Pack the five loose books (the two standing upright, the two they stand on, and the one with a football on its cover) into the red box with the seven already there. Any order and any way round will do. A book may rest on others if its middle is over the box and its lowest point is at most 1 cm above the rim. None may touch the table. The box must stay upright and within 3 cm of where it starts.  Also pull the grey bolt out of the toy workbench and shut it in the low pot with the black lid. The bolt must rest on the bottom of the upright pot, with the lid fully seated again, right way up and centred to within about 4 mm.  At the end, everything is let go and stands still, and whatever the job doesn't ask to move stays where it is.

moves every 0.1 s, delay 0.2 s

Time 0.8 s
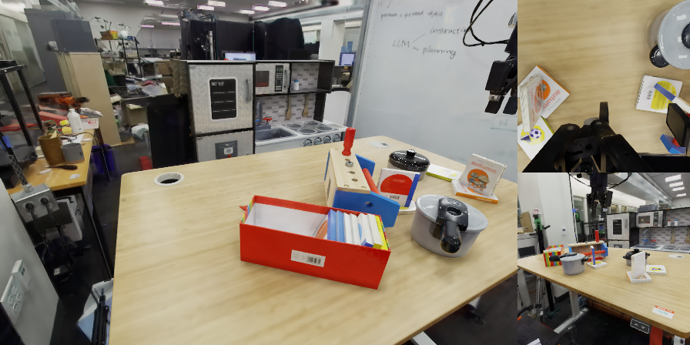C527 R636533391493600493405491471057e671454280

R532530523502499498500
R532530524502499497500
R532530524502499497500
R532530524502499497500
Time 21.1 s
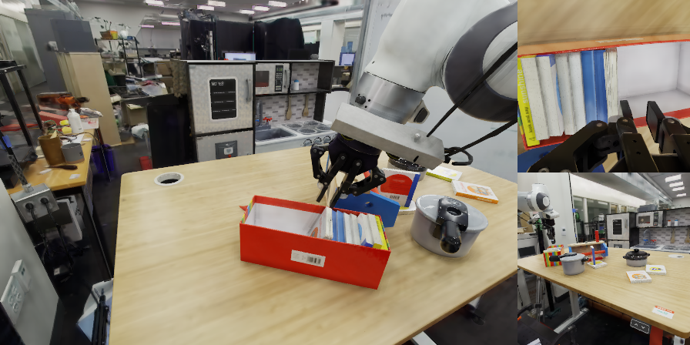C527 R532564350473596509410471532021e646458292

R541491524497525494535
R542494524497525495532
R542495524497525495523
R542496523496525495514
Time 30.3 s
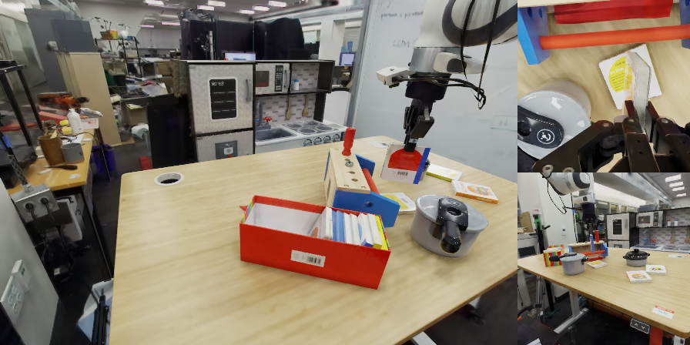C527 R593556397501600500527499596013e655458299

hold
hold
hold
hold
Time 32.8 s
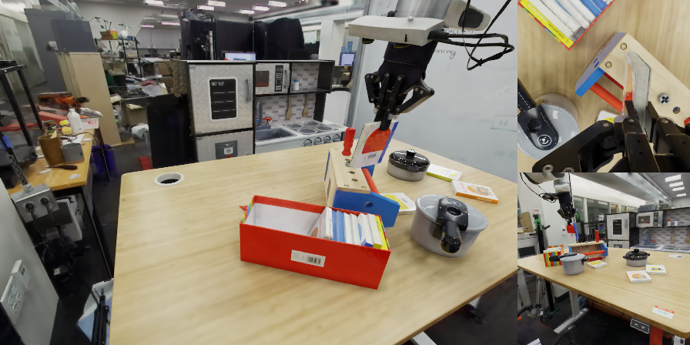C527 R560536374491599510450487585013e655456288

R466508475507477502490
R466510475506476503490
R465512475505476503490
R464514475504477504490
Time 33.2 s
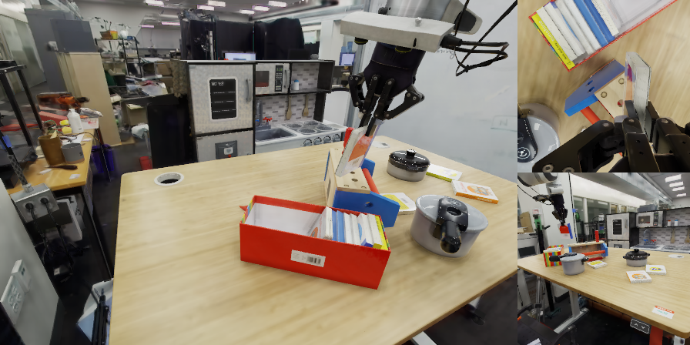C527 R549537366487598512431482570013e654456287

R463516475504477504490
R473513483503484503490
R475514485502485503490
R477513486502486503490
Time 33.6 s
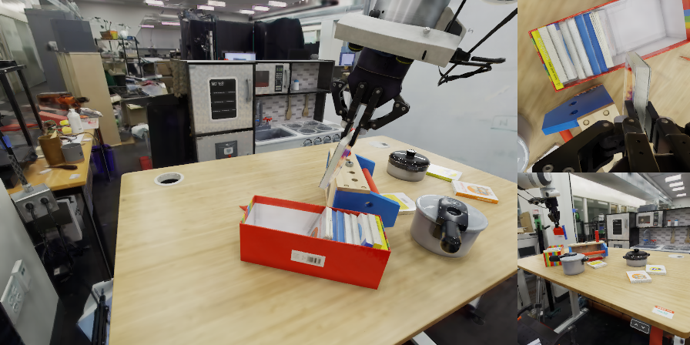C527 R539539358481597512417477551013e652456287

R477513486502486503490
R482511489502490503490
R485511491501491503490
R487511492501492502490
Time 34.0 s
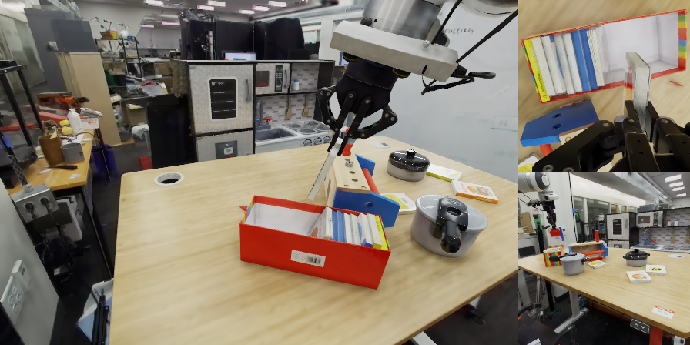C527 R533542354477597510411475539013e650457289

R489511493501492502490
R489511493501493502490
R490511493501494502490
R490511493501495502490
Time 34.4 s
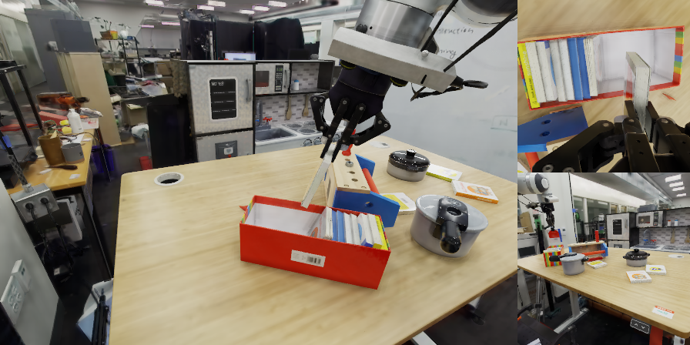C527 R529544352475596508409474531013e648457290

R491511493501495502490
R491510494501495502490
R494508495501496502490
R496506496
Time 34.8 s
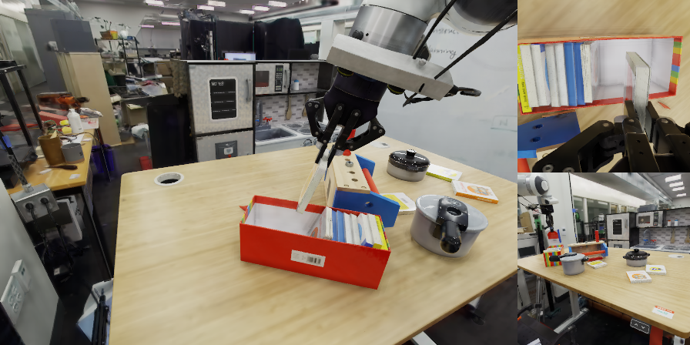C527 R527546351473596507407473526013e647457290

R497505497
R498505497
R498505497
R499504497
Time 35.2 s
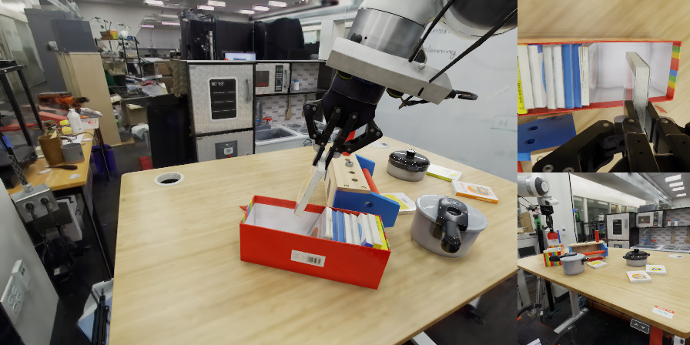C527 R526547350473596507407472524013e647458291

R500503498
hold
hold
hold
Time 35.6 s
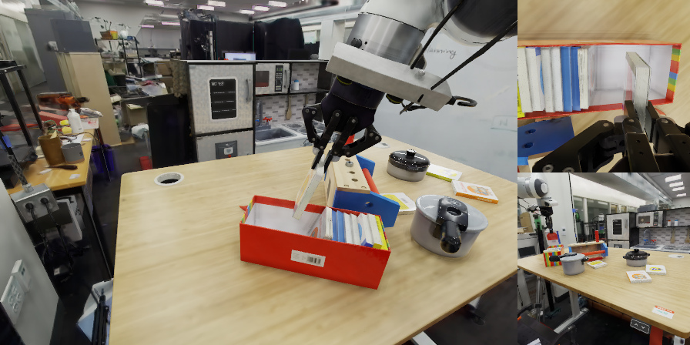C527 R526548349472596507407471523013e647458291

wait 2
R500503500
R500508500
R500517500
R500524500
R499531500
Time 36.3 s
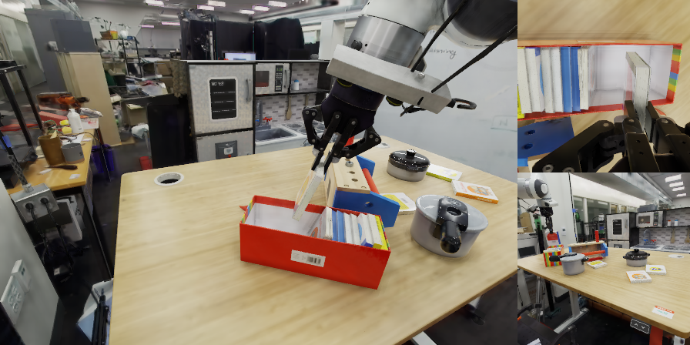C527 R526549349472596507407471523013e647458291

R499534500
R498535501
R498535501
R498533501
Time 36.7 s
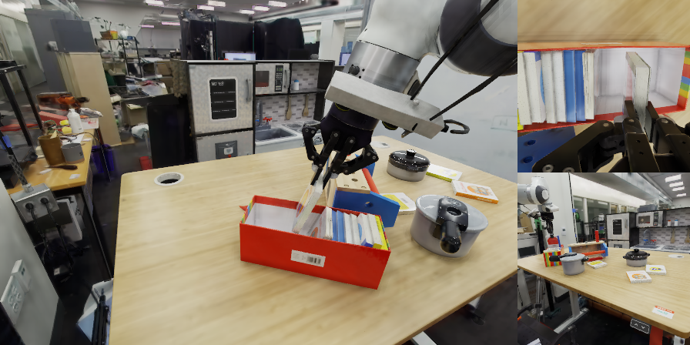C527 R526557349471596507407470524013e645458292

R499529502
R499524502
R502519502
R503514502
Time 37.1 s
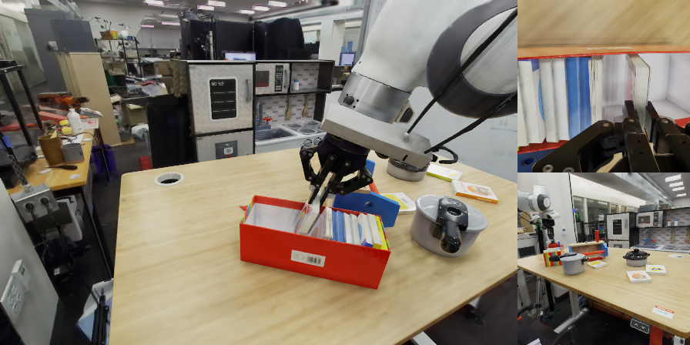C527 R526566349471595506408470524013e643460295

R505512501
R504508502
R506507501
R507506501
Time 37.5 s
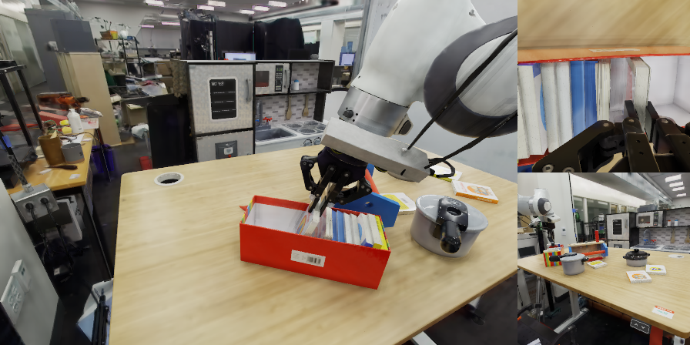C527 R527570348471595506408470525013e642460296

R508506501
R507505502
R506502502
R505500503
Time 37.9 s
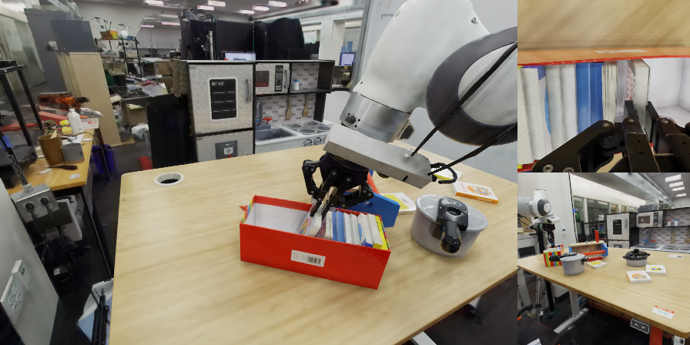C527 R528572348471595506408470524013e642460296

R504499503
R503499503502500499514
R502499504502500499509
R502499503502500499509
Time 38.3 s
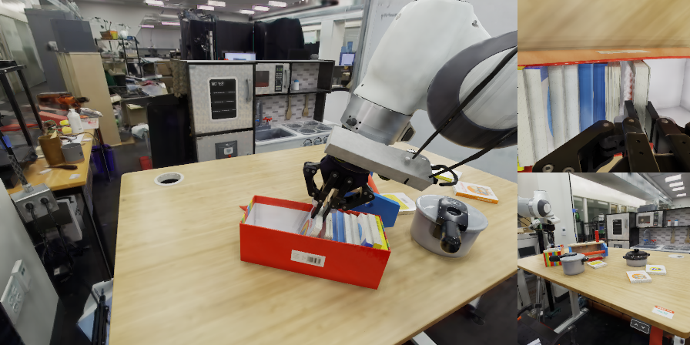C527 R528573348471595506408470524013e642460296

R503500502
R504501501
R503501501
R503501500
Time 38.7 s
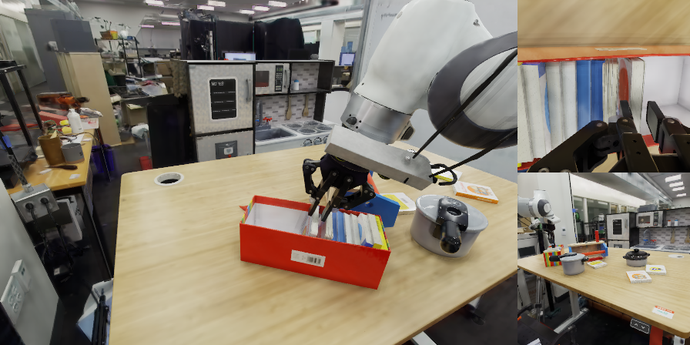C527 R528572349470595507408470523021e642460296

R503501500
R502501499
R502501499
R502501499
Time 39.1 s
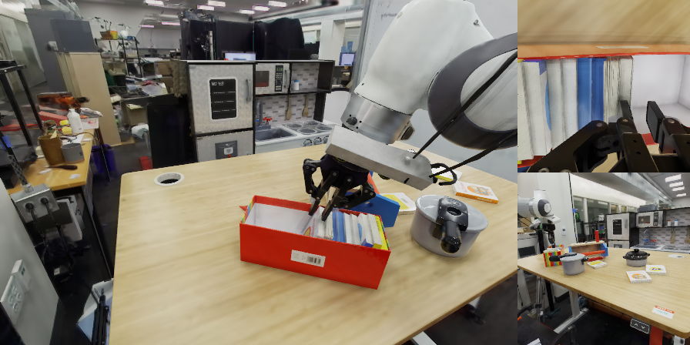C527 R528572349471595508407470523021e642460296

R502501499
R502501499
R502501499
R502501499
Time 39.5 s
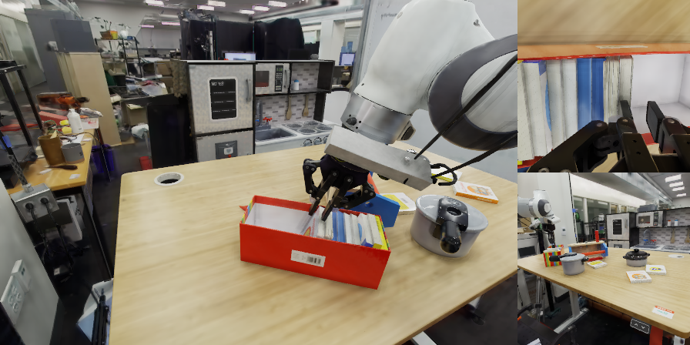C527 R528572349471595508408470524021e642460296

R502501499
R501497499
R501494499
R500488499
R498482500
R495473501
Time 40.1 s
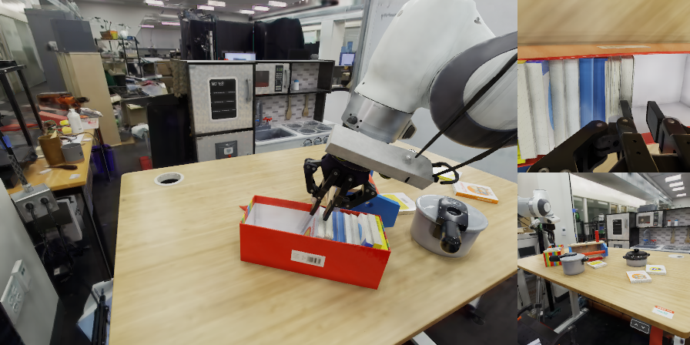C527 R529572349472596508407471524021e642460295

R493466502
R491457502
R491450502
R490446501499500502540
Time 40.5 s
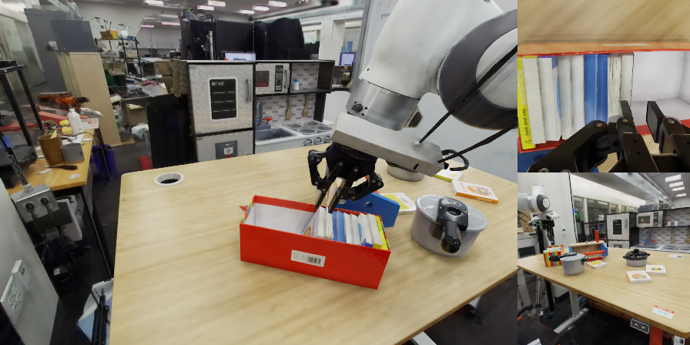C527 R530566348474596508407473524021e645459293

R490444501498500503540
R489459500498500503540
R489475500498500503540
R489489500498499503540
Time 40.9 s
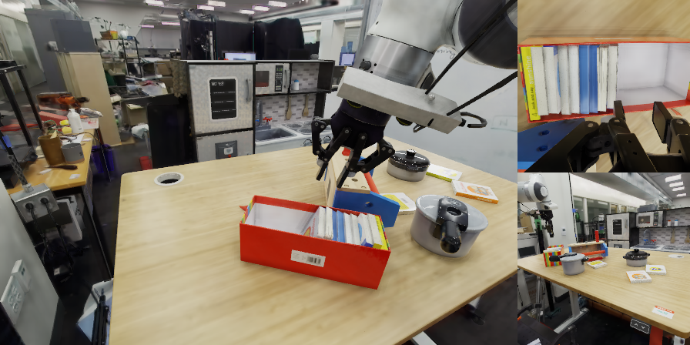C527 R531552349475596509407473524037e648457289

R488496500498499503538
R488497500498499503530
R488497500498499503521
R488497501498499503513
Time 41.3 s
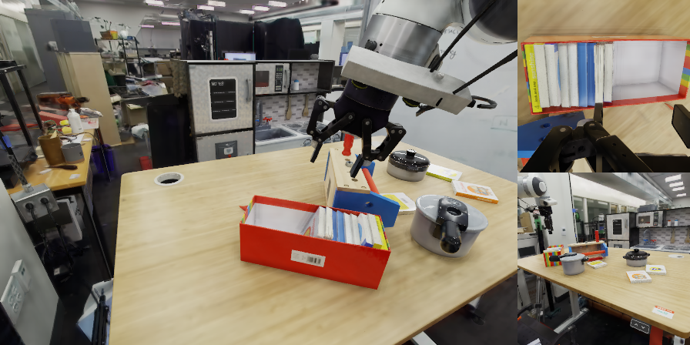C527 R531548349474596509407473524072e650456288

R489498502
R492500502
R495502502
R497502501
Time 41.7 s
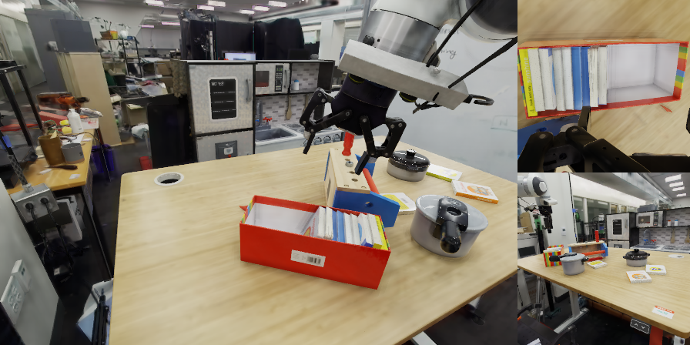C527 R529547349472596508407471525088e649457288

hold
hold
hold
hold
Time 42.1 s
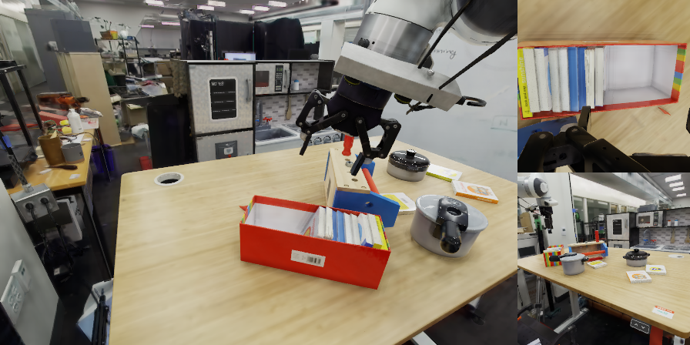C527 R528548349472596507407471524088e648457289

hold
R503500502e501500499
R506501506501499499500e501500500
R510504513502497498500e501500502
R515507520502495497500e500501505
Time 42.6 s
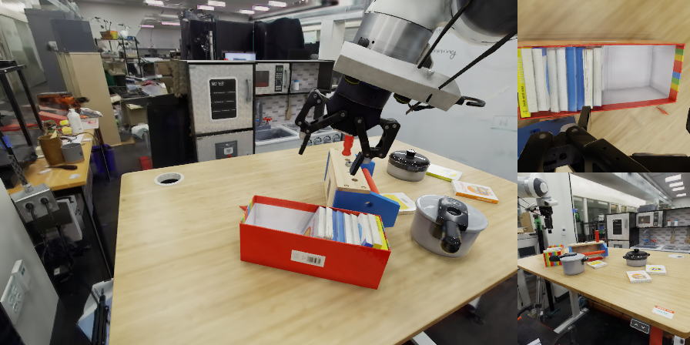C527 R528548349472596507407471523088e648457289

R521510528503493495500e500501508
R528513536503491494500e499502511
R534516542503489492500e499503513
R540518546503487491500e500503516
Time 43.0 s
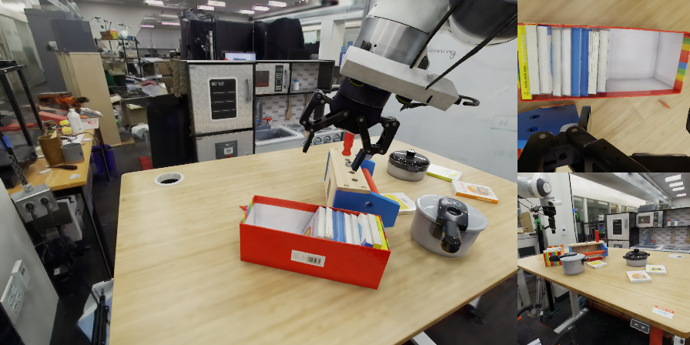C527 R531549355473596508406472518088e648457291

R545518549503485490500e500504518
R550518552503483489500e502504520
R555518555502481489500e503505522
R560518556502480489500e505505524
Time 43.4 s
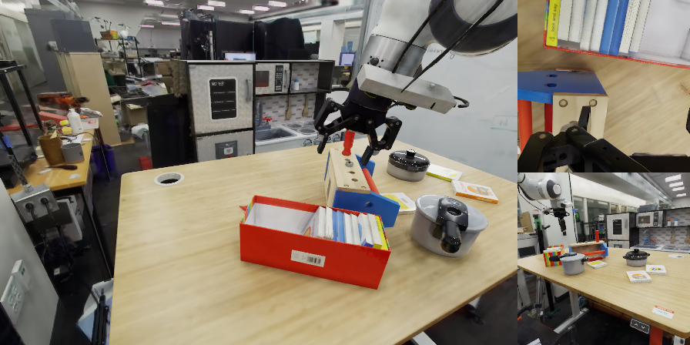C527 R543554369477597508403477505088e649458295

R565518556501479489500e507506525
R570518555500478489500e509506526
R574518553499477490500e512506527
R577517550498477491500e515507527
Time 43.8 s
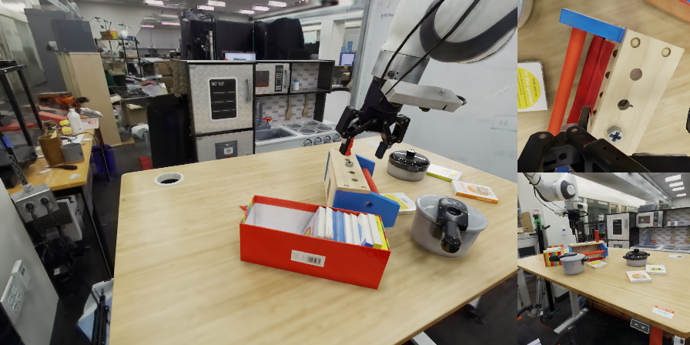C527 R561559387485599506402486485088e651459301

R580516547497476492500e518507526
R583515543496476492500e520507525
R585513539496476493500e523507524
R585512535496476495500e526507522
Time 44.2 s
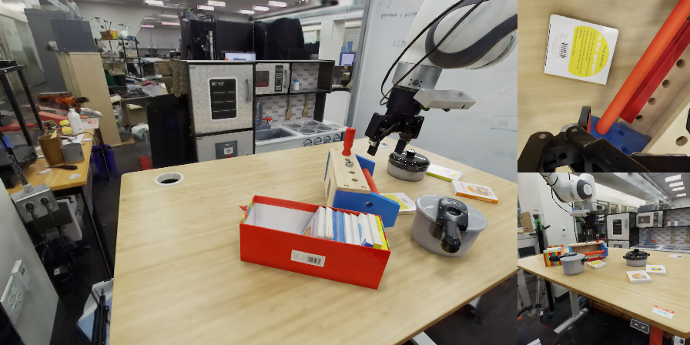C527 R585565403490600502407492463088e656461308

R586511530495476496500e528507519
R586509526495477497500e529507517
R584508521495478498500e530507515
R581506517496478499500e530507512
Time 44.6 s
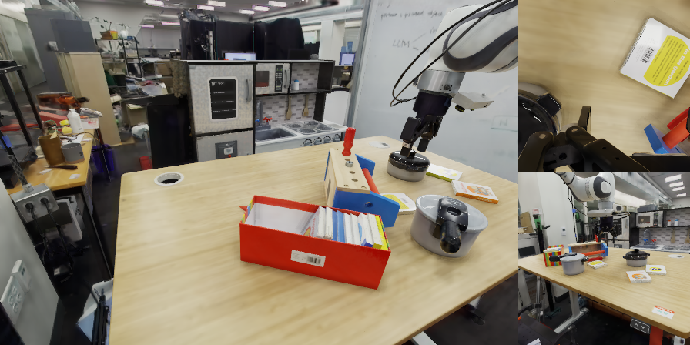C527 R612568414493600496418493443088e664462314

R578505513496479499500e530506510
R575504509496480500500e529506507
R570503506496481500500e528506506
R565503503497483500500e527506504
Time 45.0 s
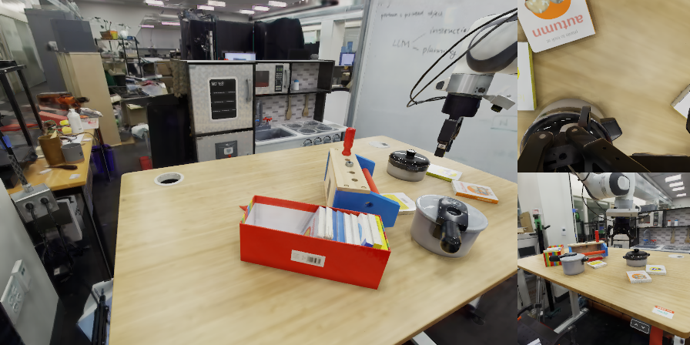C527 R637571420493599492432489427088e673464317

R559502501497484500500e525505502
R553501499498486500500e522505501
R545500498498488500500e519504500
R538500497498490500500e515503500
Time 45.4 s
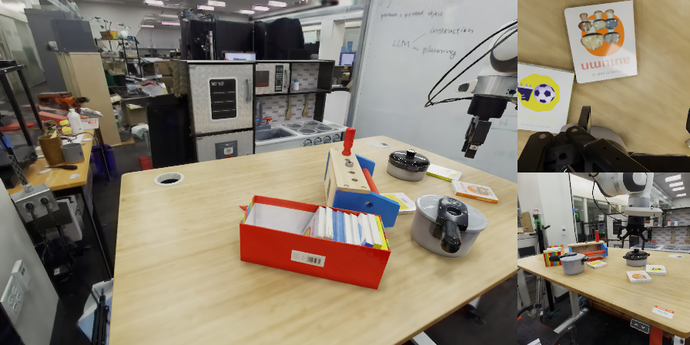C527 R657572422492599489445486417088e681465317

R529500497498492499500e512503500
R520500497498494498500e508502501
R512500497498496497500e504502501
R507499498498497497500
